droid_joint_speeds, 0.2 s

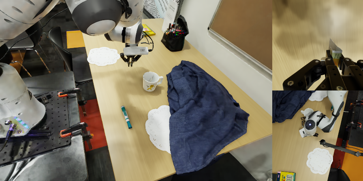R joints -22 58 49 -108 -62 138 -19, 547 276 58, 2 7 -100, -99 16 -1, 15. Camera 252 -468 650, 30 62 -72, 93 -36 8

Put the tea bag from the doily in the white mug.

[-0.10, -0.11, 0.02, -0.01, 0.06, -0.12, -0.07, 1.00]
